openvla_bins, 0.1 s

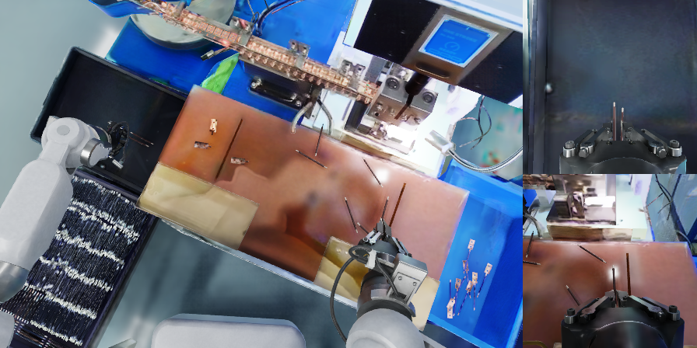R 235 94 745, 25 -45 86, 94 33 -10, 3. L -367 -97 1040, 3 -13 99, 40 -91 -13, 12. Camera 771, 0 -27 -96

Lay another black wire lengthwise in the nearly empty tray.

112 122 123 134 124 116 0 129 125 105 136 131 135 65
